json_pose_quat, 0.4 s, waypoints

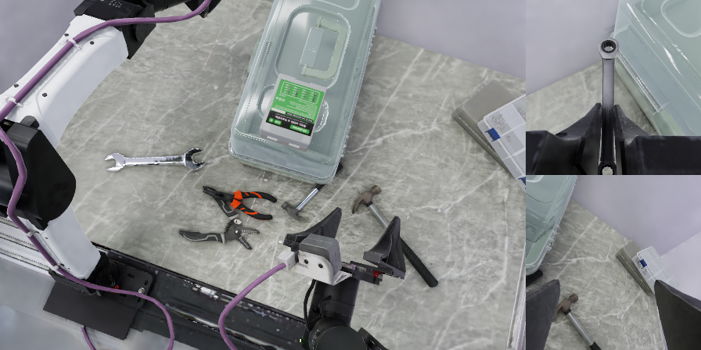R 254 -119 245, 100 5 -1, 5 -76 64, 89. L 588 233 224, 82 -47 -32, -49 -87 3, 12. Camera 160 16 763, 20 6 -98, 33 -95 1
{"right": {"position": [0.254, -0.119, 0.245], "rotation": [0.223, 0.660, 0.260, 0.669], "gripper": 0.089}, "left": {"position": [0.588, 0.233, 0.224], "rotation": [0.160, 0.789, -0.196, 0.560], "gripper": 0.012}}

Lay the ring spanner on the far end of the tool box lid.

{"right": {"position": [0.254, -0.119, 0.246]}, "left": {"position": [0.609, 0.174, 0.270], "rotation": [0.175, 0.757, -0.211, 0.593], "gripper": 0.000}}
